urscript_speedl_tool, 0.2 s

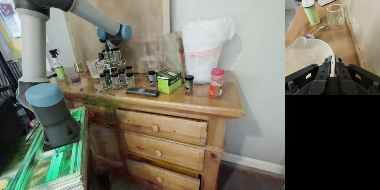R -353 219 1134, -72 64 28, 47 15 87, 7. Camera 355, -5 44 89, 99 12 0

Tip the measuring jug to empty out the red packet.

speedl(in_tool([0.034, -0.008, -0.032, 0.00, 0.00, 0.00]), a=5)
rq_move(255)
